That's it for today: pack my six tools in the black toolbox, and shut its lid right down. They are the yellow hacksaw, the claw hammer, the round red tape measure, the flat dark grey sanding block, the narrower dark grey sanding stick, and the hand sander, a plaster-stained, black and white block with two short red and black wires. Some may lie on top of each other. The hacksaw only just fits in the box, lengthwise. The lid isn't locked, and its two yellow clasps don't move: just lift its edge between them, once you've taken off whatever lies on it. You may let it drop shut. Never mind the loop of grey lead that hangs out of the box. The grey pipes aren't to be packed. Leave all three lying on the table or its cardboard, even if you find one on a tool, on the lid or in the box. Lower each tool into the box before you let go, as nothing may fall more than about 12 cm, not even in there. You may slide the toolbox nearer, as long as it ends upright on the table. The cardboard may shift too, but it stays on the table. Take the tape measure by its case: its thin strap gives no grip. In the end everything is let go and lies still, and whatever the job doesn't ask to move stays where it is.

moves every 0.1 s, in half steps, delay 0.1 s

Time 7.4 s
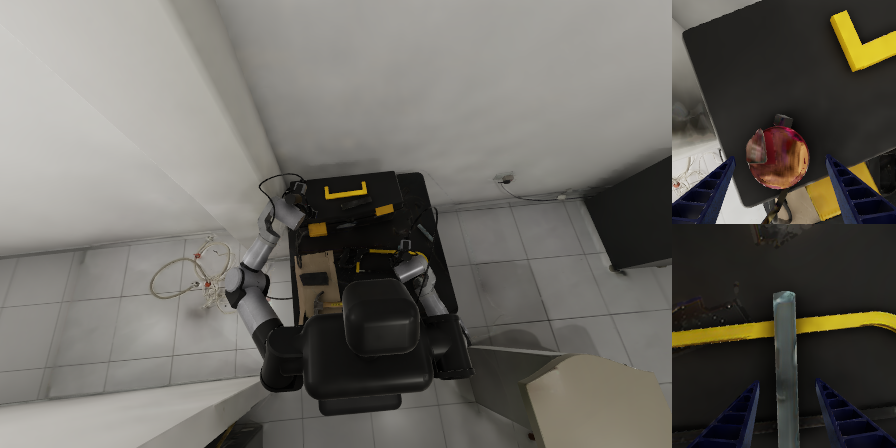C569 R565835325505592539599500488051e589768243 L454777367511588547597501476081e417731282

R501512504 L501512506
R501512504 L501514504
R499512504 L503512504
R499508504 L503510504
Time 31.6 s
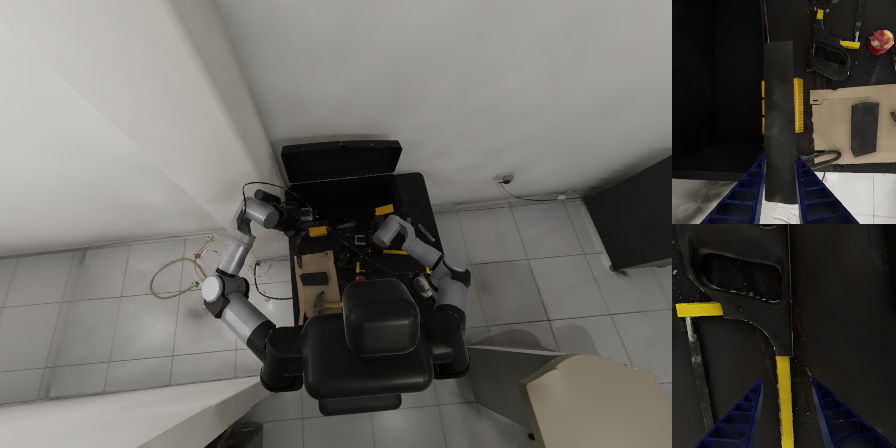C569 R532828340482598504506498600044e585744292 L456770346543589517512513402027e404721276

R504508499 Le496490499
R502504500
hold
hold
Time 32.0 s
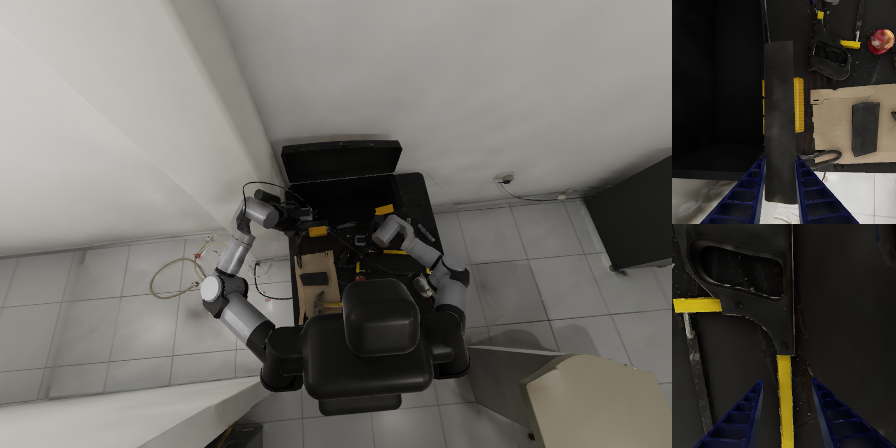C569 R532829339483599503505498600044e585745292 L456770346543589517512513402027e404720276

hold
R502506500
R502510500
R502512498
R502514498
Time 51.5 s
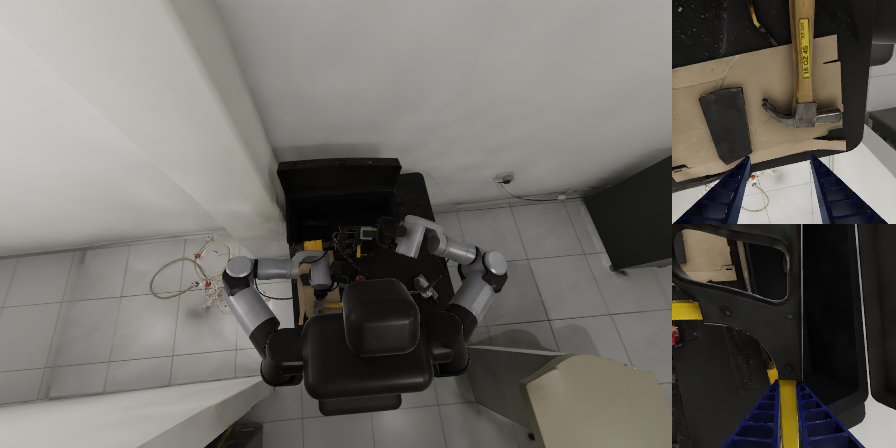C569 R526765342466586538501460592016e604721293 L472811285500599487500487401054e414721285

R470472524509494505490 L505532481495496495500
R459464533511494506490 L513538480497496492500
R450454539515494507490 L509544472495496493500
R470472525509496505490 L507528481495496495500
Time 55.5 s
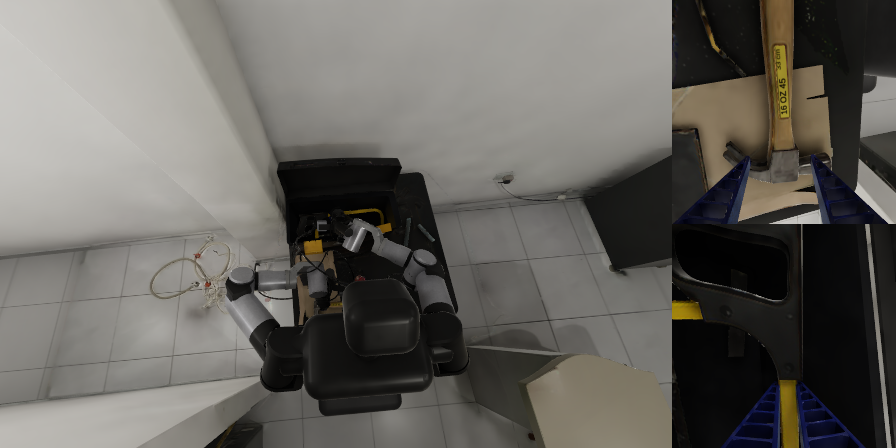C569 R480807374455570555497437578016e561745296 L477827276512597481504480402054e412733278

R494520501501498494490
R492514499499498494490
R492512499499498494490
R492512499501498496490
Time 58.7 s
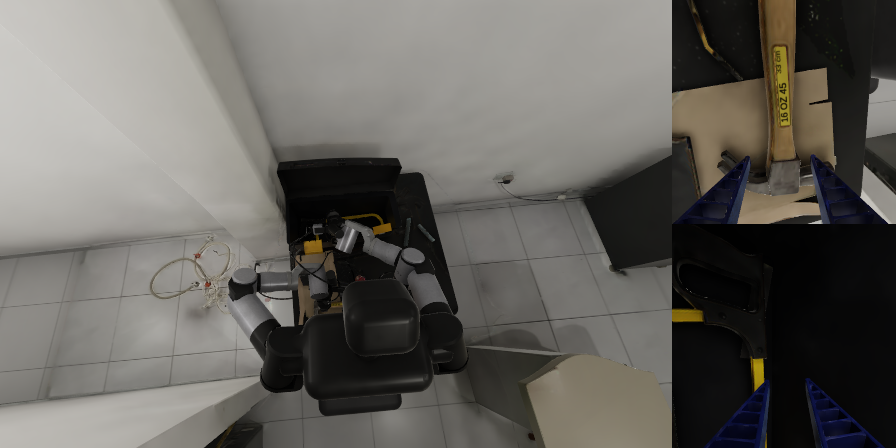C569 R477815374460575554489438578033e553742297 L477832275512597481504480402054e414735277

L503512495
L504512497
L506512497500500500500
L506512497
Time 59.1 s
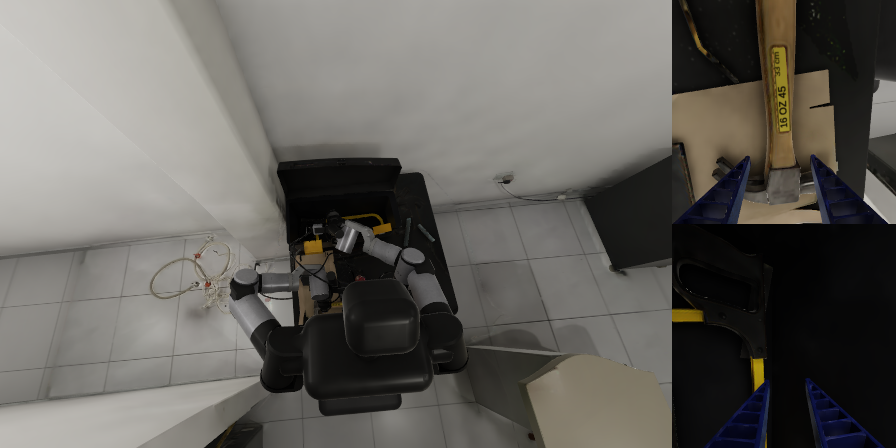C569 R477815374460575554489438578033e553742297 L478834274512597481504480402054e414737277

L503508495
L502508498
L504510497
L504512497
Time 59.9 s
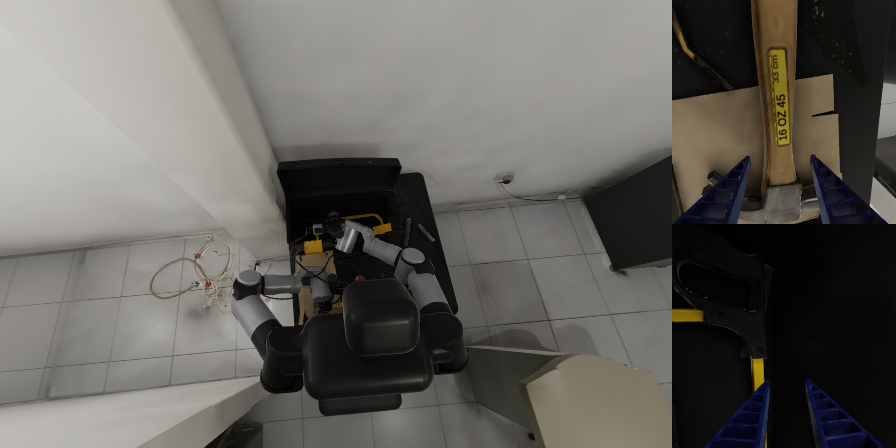C569 R477815374460575554489438578033e553742297 L479838273512597481505480402054e416740276

L504508499
L502504500502500498460
L502500500502500498460
L500500498500500500460
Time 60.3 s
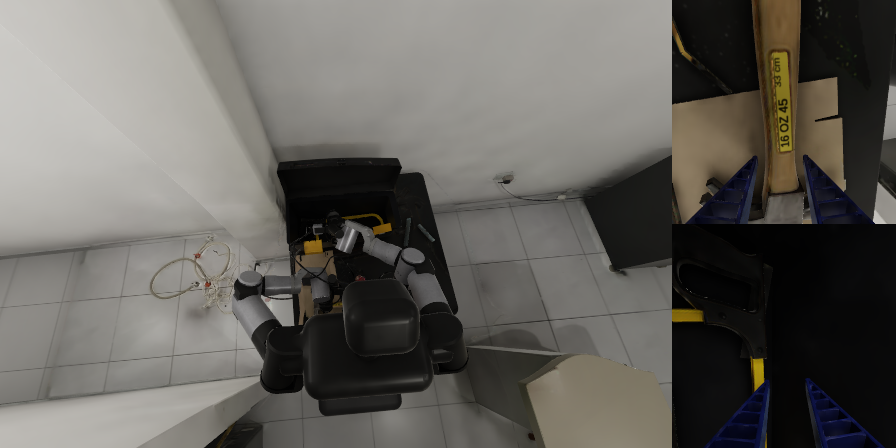C569 R477815374460575554489438578033e553742297 L479840273513597481505481402038e416740276

L502500498500500500466
L502498498500500500466
L502498498500500500466
hold
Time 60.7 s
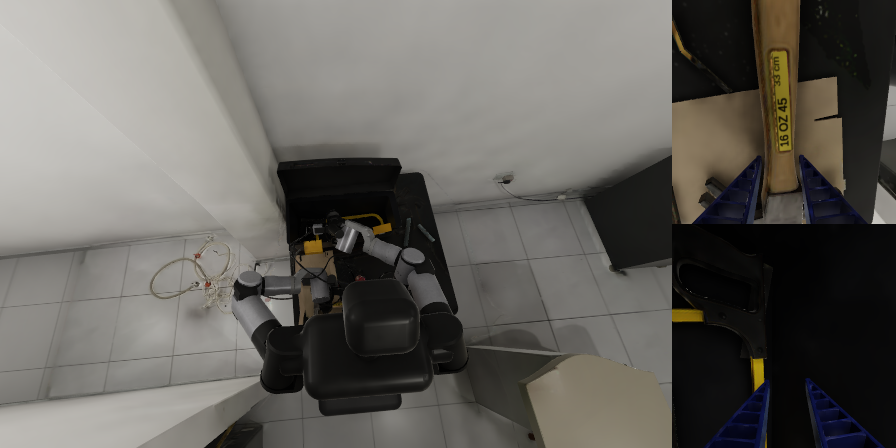C569 R477815374460575554489438578033e553742297 L479840273513597482505481402035e416740276

hold
hold
L500500500
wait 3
R505472503494508499500 L500492500
R512442508489516498500 L500486500
R508420513489516498500 L500482502
R503450508494510499500 L501488506
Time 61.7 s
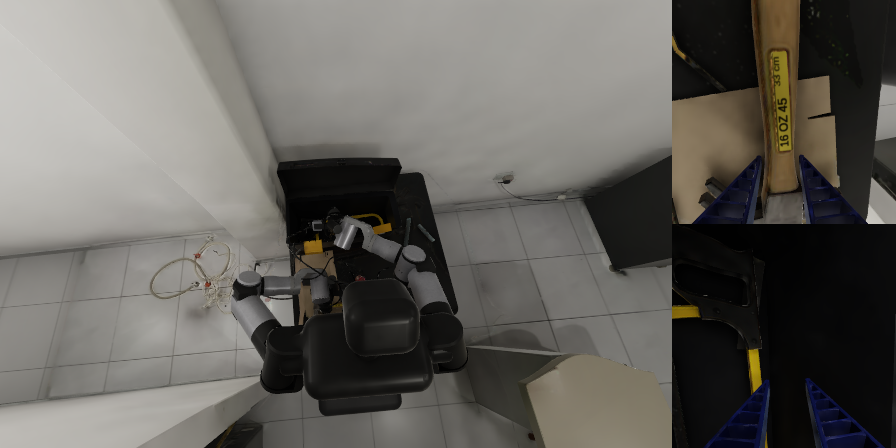C569 R479808375466578552493443582033e553739299 L479838272513597481505480402035e415739276

R514436500492516501500 L483452507
R533412490486524498500 L467412510
R541394481490522504540 L454396516
R548406463493520507540 L452398514
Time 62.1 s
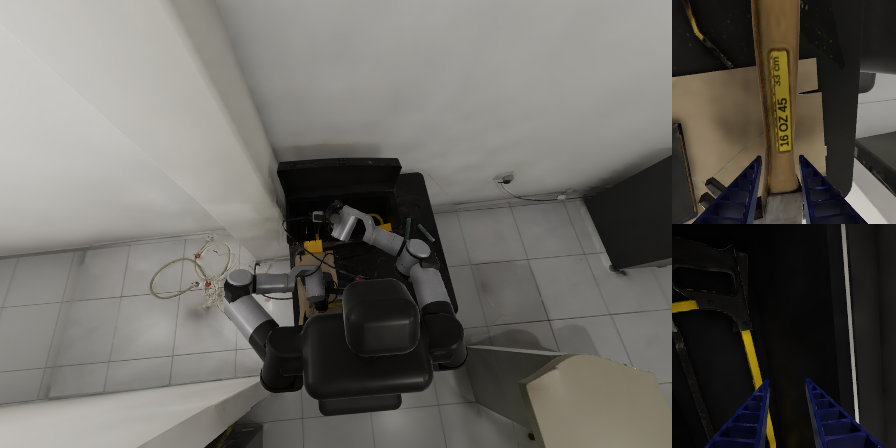C569 R485793374474583550505450586040e555732303 L474826273513597481505480402035e409731275

R558422447493518507540 L446402515
R557426443493516509537 L448402517504502501490e451430466
R563432440493516509525 L447402521e454430459
R563432440493516509510 L449402521504498499490
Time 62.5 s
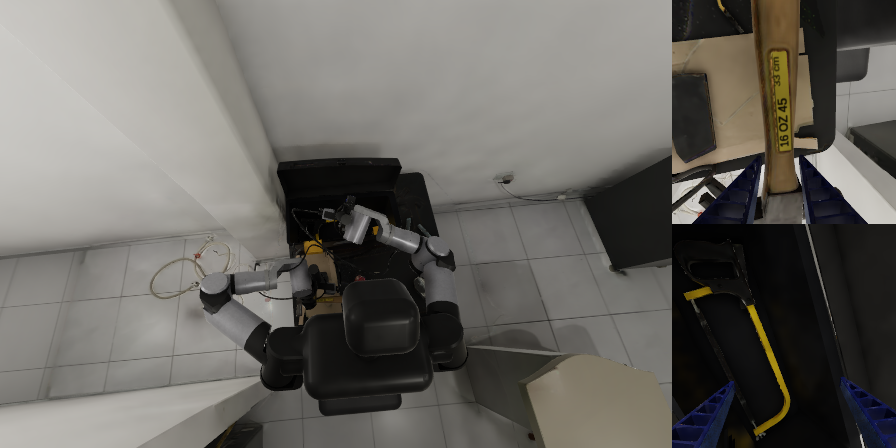C569 R499777363477584549521455587097e569729304 L463806275512597481505480402035e399716270

R556448448495514507500e559476500 L459420535506496501490
R549462457495512505500e553470499 L471438546508494501490
R548470459494512503500 L476444549508494499490
R530478475496508503500 L480464538506496501490
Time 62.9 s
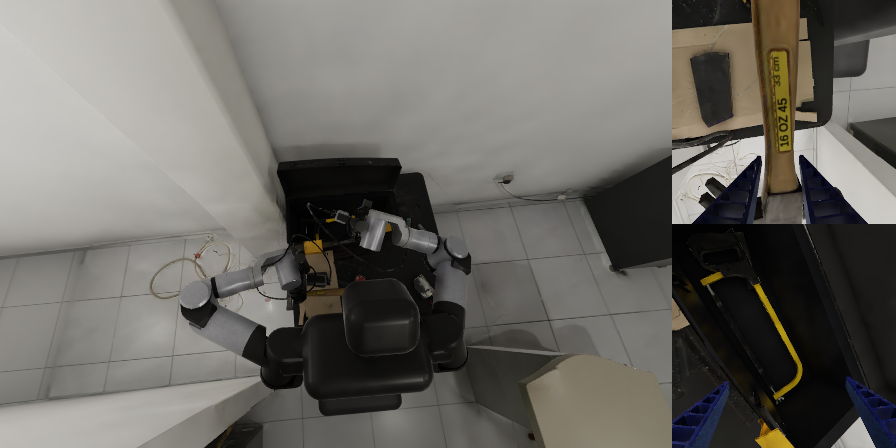C569 R511768353479586547533461586102e580725304 L455790281513598484507483402035e394704264

R531490470494508501500 L492474546506492501490
R546494460492512501500e546466494 L496472558506490499490
R553494456492514501500e556456492 L495466576510490500490
R534494476496508499500 L496476549506492501490
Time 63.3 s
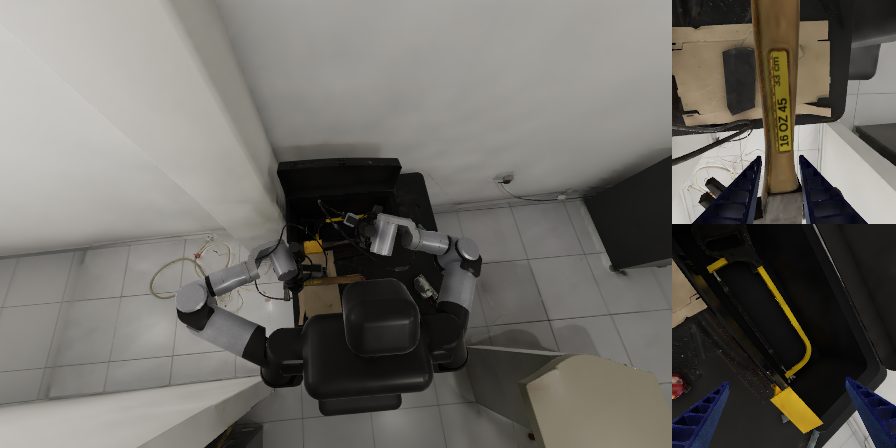C569 R520766346482588544541466584102e588722303 L453784291513598489512487402035e394700264

R532506474494506499500 L501480551508492499490
R545516464489512498500e538476487 L501480563508490499490
R556522458487514496500e544468484 L501476579510488500490e512514522
R532512476493508497500 L501484551506492501490e509514515
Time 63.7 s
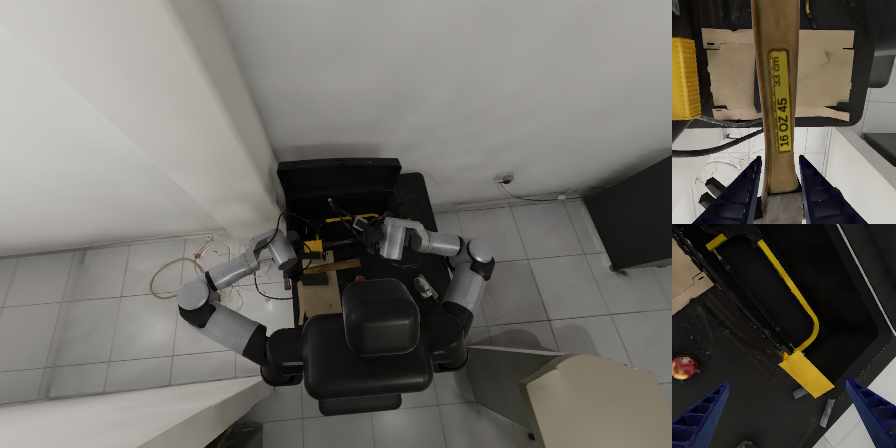C569 R529768339487591540547470583102e595717301 L453780302514599494518492402035e395700267

R530520475493508497500 L503484550508492499490
R539534467489510496500e528484485 L501482563508490501490
R548542461487512494500e533480482 L503476579512488500490
R531524478493508497500 L503482550508492499490
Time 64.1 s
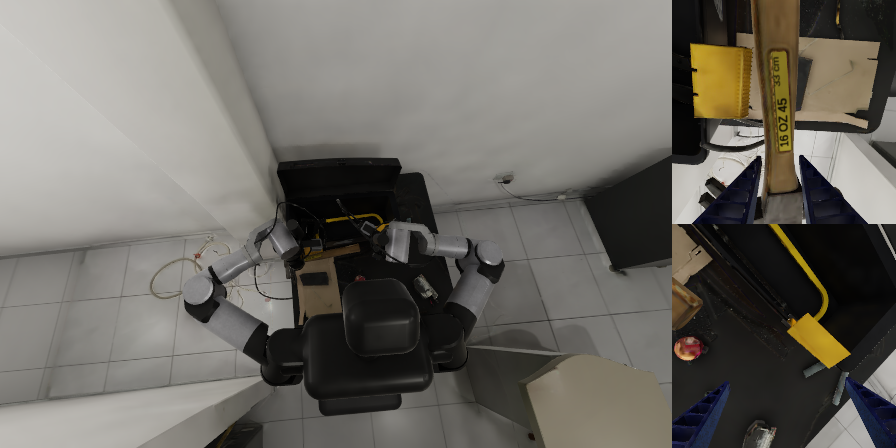C569 R537773333492593535553474581102e600714298 L453778313514599500524497403035e398702271

R528530477491506497500 L507484550508494501490
R538540471487510496500 L511484565509494503490
R545548464485512494500e522494486 L513480577513494504490
R527532477491508497500e513484492 L505486550509496503490
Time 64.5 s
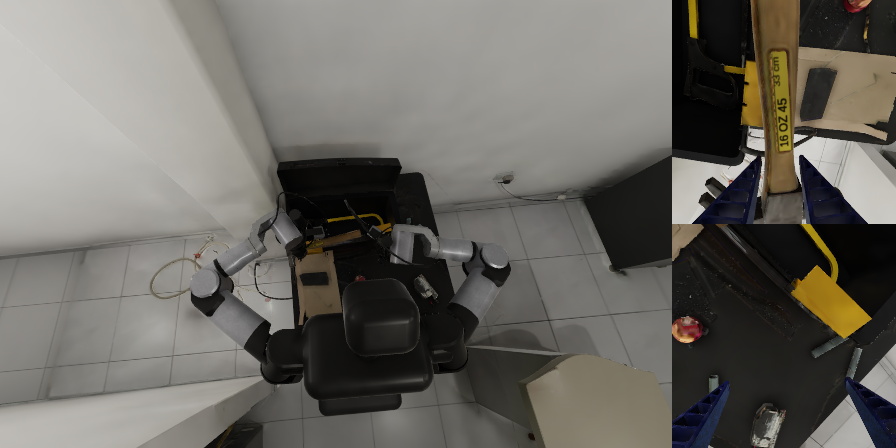C569 R544780327497596528558479579102e605714295 L455775325513599507528503404035e402703276

R527530479493506495500 L512490547509498505490
R536540474489510494500 L521492561512500508490
R545550466487512494500 L529488572514500508490e546514541
R529532479491508497500 L512490549509498507490e529512525
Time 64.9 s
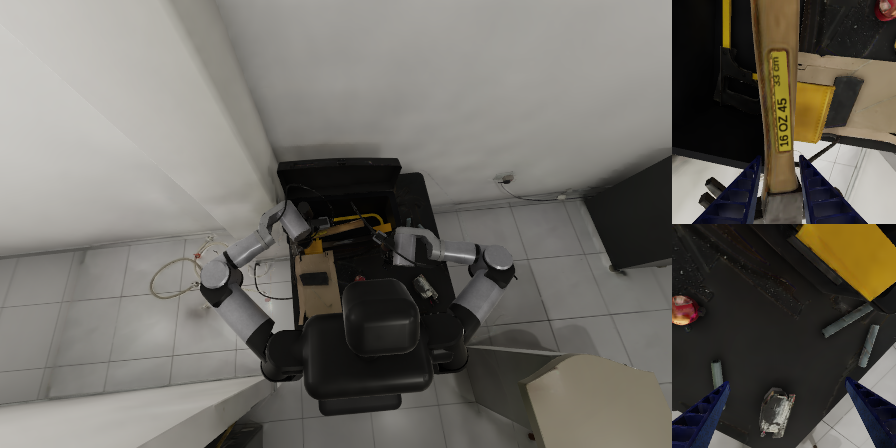C569 R551788322502598521562482576102e608714293 L459773336508599514528511405035e409703283

R527530479491508497500 L520492545509502507490
R534540474489510496500 L526494558514506512490
R545550466487512494500 L538494569516506511490
R529532479491508495500 L522496543509502507490
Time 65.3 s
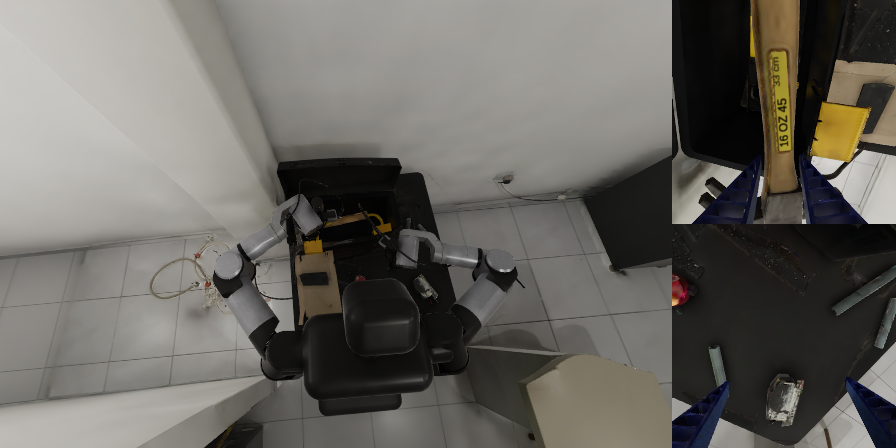C569 R558796317506599514567485573102e610716290 L464773346501598521525520405035e417705289

R529532481491508495500e507500493 L522500543510504508490
R536542475489510496500e510502490 L528508554513508514490
R547548468487512494500 L541510562515510516490
R528532477491508495500 L522504543510506510490
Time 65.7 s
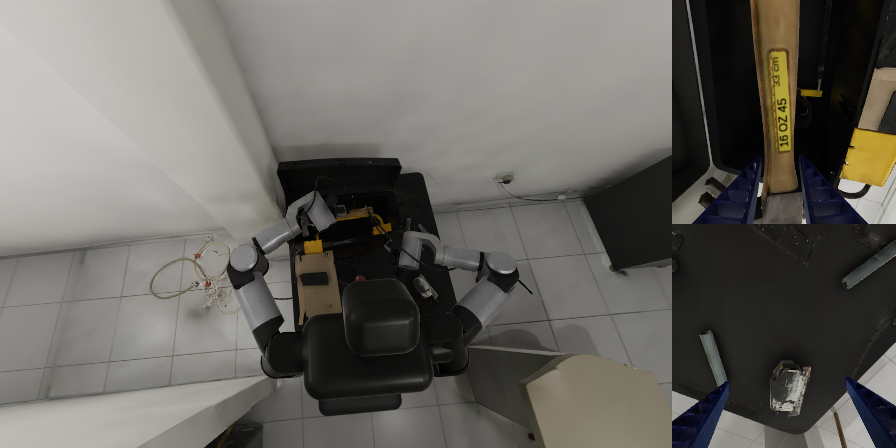C569 R566804312510599506571488569102e613717288 L470775356495596529518529406035e427706294

R529532479491508495500 L514518532508506509490
R536540475489510496500 L515536538508506511490
R545550466485512494500 L525548538506508513490
R529532479491510495500 L511530527504504510490
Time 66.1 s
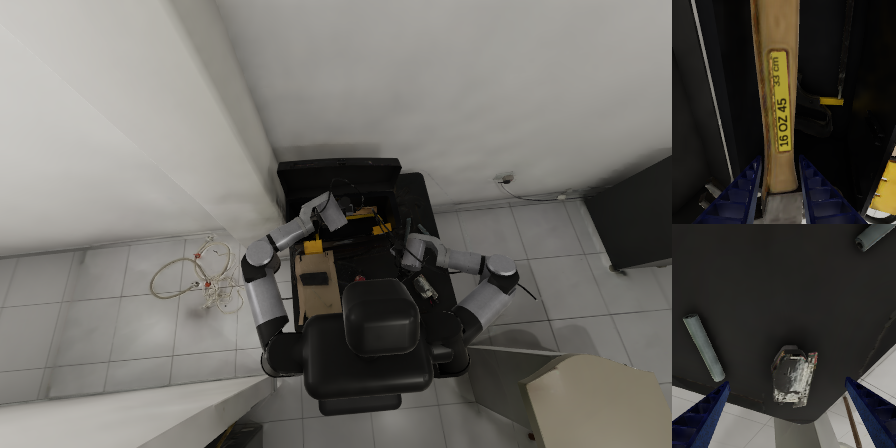C569 R573812306514599498575491565102e614719285 L475781363489593534510535407035e436709297

R529532479491510495500 L498536514501504506490
R534540474489510496500 L496554513499504506490
R545550466487512494500 L497572507497504507490
R527532477491508497500 L495544507e516532497
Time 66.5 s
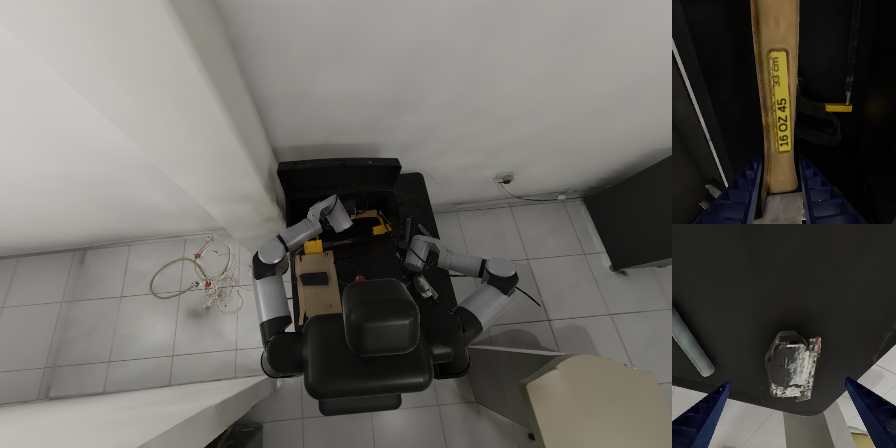C569 R580819301517598490580493560102e615722283 L476791366486593534504535407035e442714298

R514518487496504499500 L490542504499502504490e511532496
R509512492496502499500 L494556503497504505490
R510514490496504499500 L493570497495504505490
R505510495 L490542502
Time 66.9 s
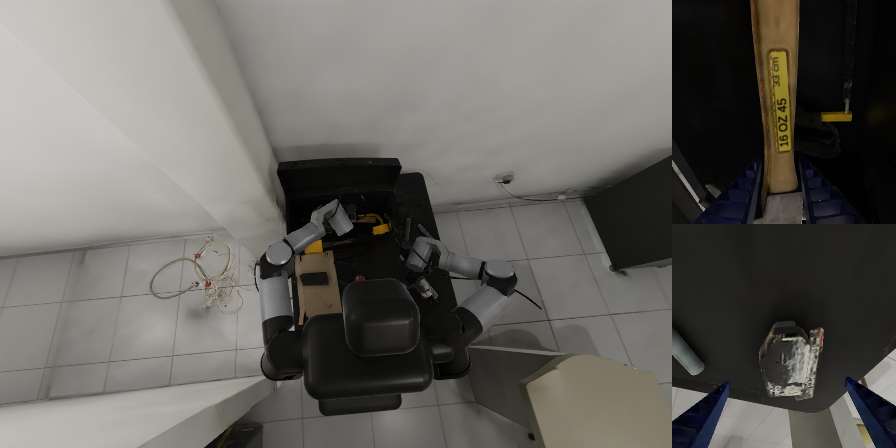C569 R584823298518597485581493558102e615723282 L476803366485593533500533406035e446721297

R502504498 L489536504
L493540507500502502490
L492544501
L492532503498500502490
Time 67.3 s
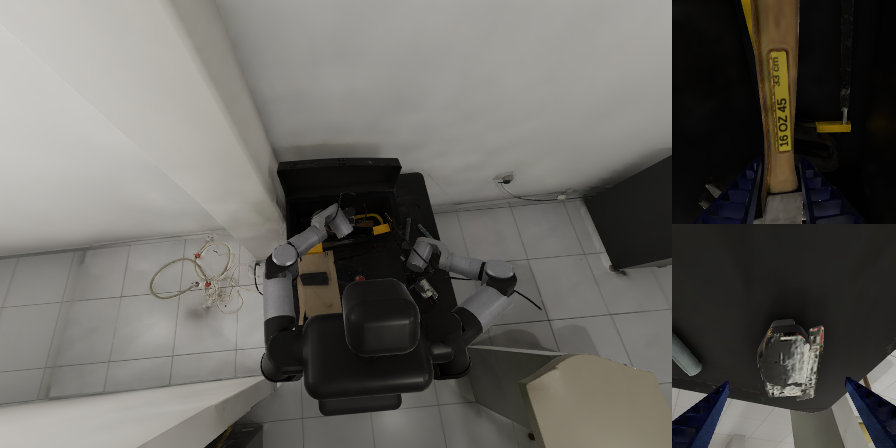C569 R585824298518597485582494557102e615724282 L475812365484594531499532405035e449726296

L491524506
L493518505
L493514505500500502490
L495508505
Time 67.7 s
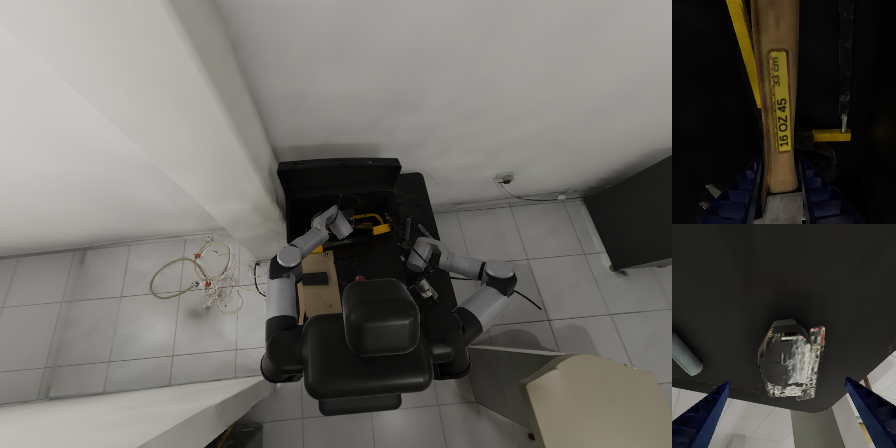C569 R585824298518597484582494557102e615724282 L474817365483594530499531405035e452729295

L495506505
L495506505
L495508505
L495510505500502502490
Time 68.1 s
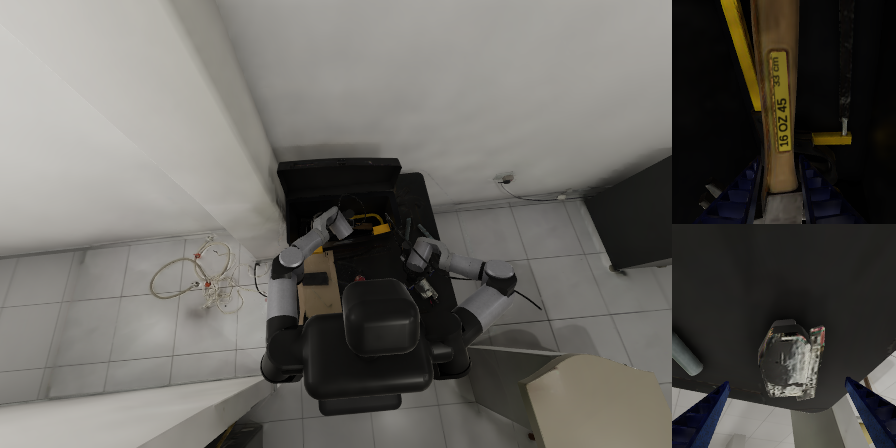C569 R585824298518597484582494557102e615724282 L474819365483594530498530405035e453730295

L493510505
L495504505500500502518
L495498505500500502518
L497496505500500502515
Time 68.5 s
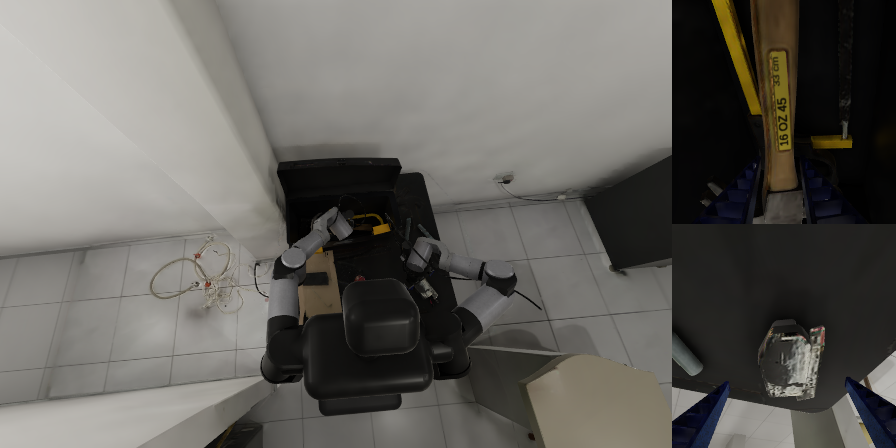C569 R585824298518597484582494557102e615724282 L474821366483594530497530405043e455731295

L496500503
hold
L496498503
hold
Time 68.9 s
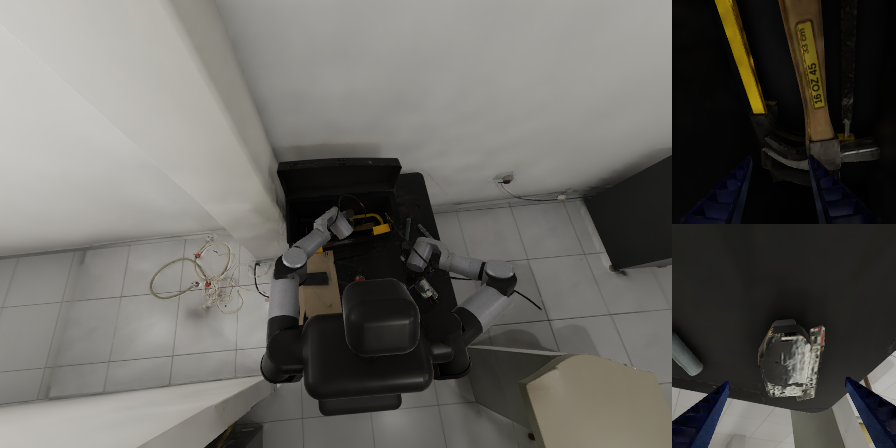C569 R585824298518597484582494557102e615724282 L474821366482594530497530405051e455731295

hold
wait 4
R502506498
R504510497
R504510497
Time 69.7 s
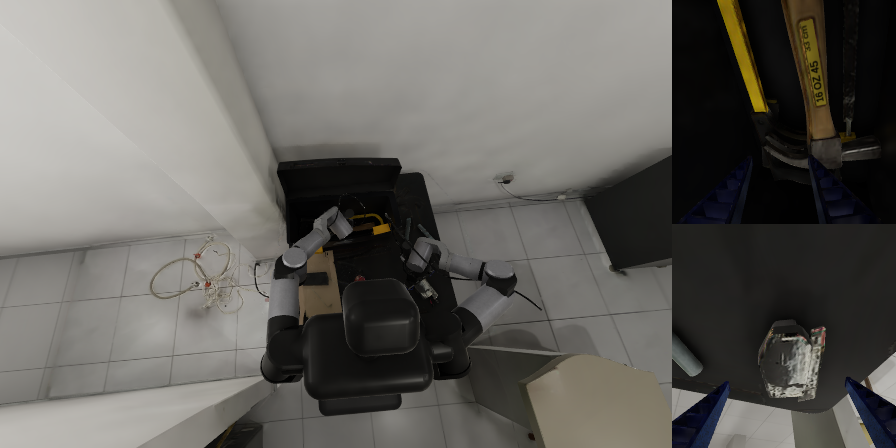C569 R585825298518597484582494557102e616724282 L473821366482594530497530405051e455730295

R504510497
R504512497
R506512497
R506510497
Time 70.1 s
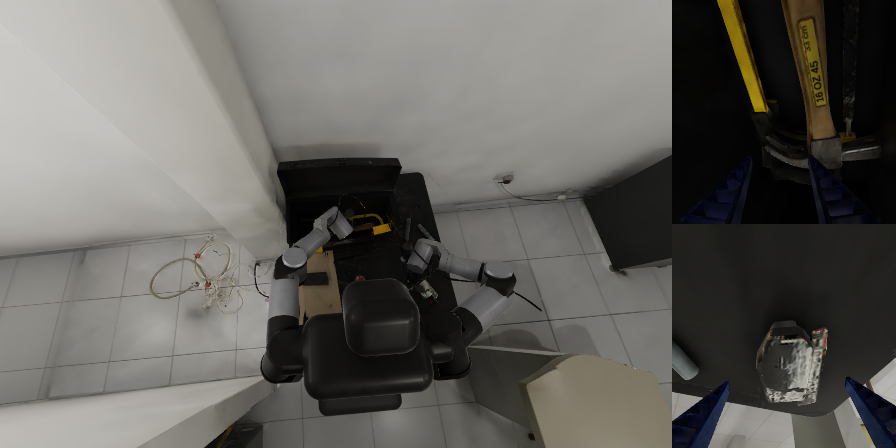C569 R585827297518597484582494557102e616725281 L473821366482594530497530405051e455730295

R506510497
R504508497
R502508498
R502510498
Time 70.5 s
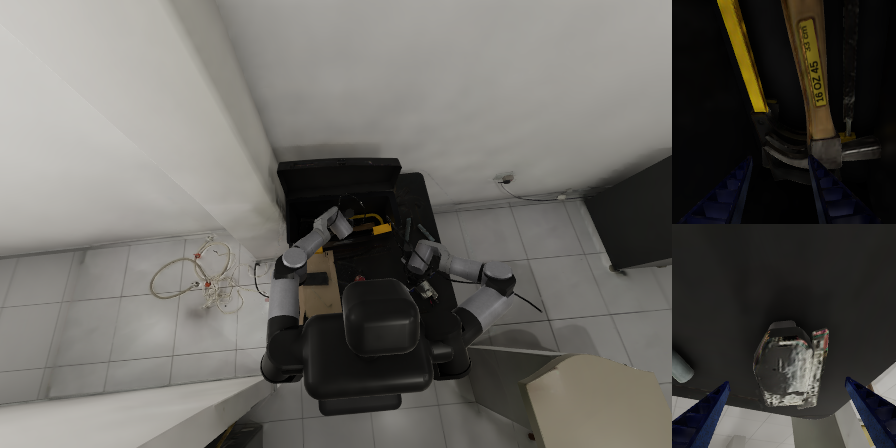C569 R586829296518597484582494557102e616726281 L474821366482594530497530405051e455730295

R504512497
R506512497
R504512497
R504512497
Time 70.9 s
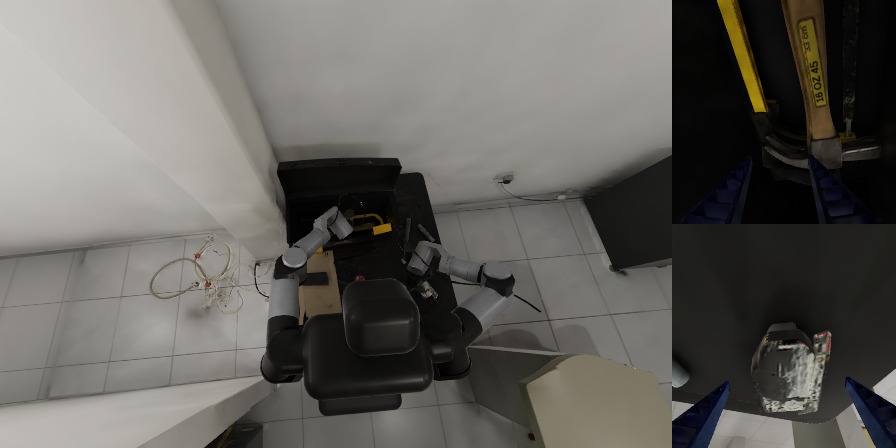C569 R587831296518597484582494557102e616727280 L474821366482594530497530405051e455730295

R504510497
R506510497
R504512497
R504510497
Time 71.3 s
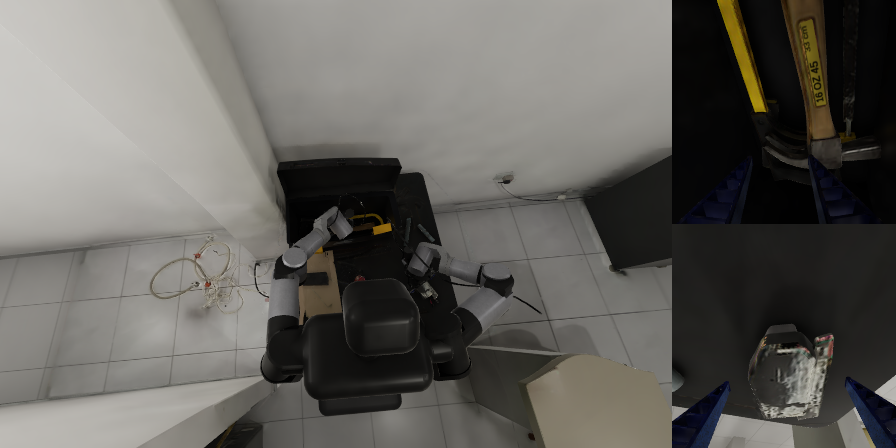C569 R588833295518597484582494557102e615727280 L474821366482594530497530405051e455730295

R502510498
R502510500
R502512498
R504512499
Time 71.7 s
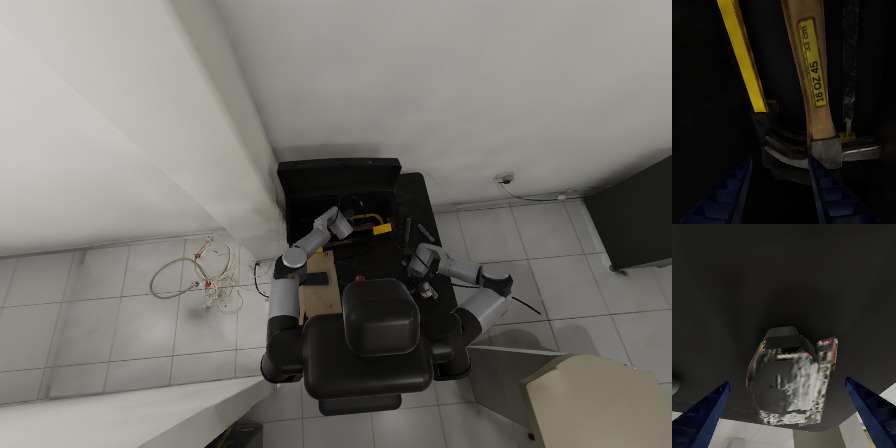C569 R588835295518597484582494557102e615729279 L474821366482594530497530405051e455730295

R504512497
R504512497
R502512498
R502512498
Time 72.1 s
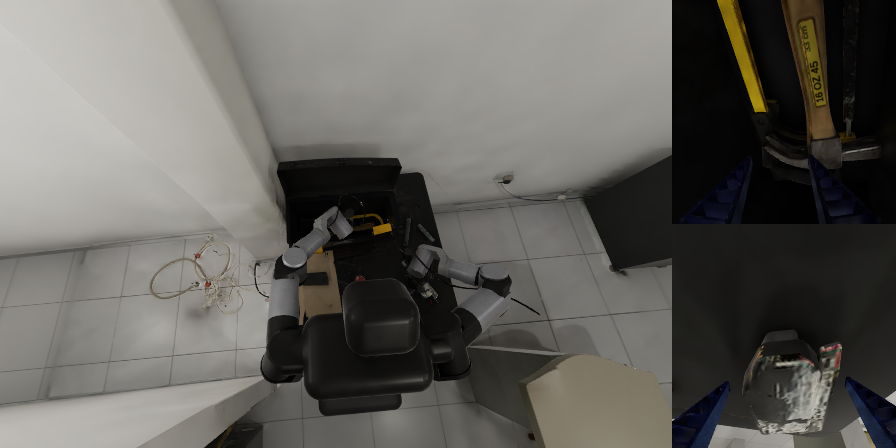C569 R589838294518597484582494557102e615730279 L474821366482594530497530405051e455730295

R502512500
R504510497
R502504500500502500460
R500502500500502500460
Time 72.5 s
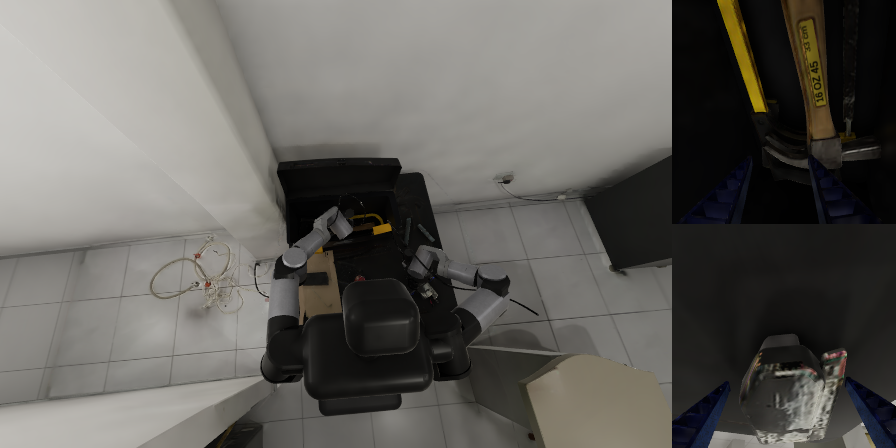C569 R589840294518597484582494557096e614731279 L474821366482594530497530405051e455730295

R500500500500500500460
R498500500500500500460
R498500500500500500460
R498500500500500500460
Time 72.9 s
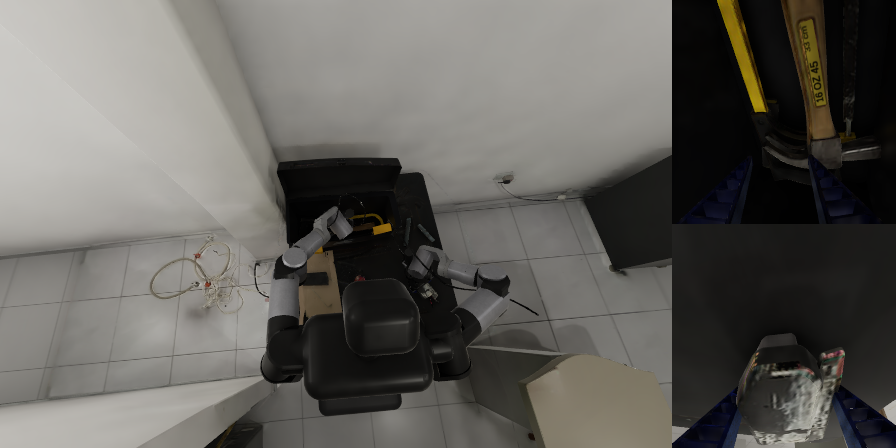C569 R589840294518597484582494556070e614731279 L474821366482594530497530405051e455730295

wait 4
L506472501498498498500
L514442500493498497500
L517426505493500497500
L511454504
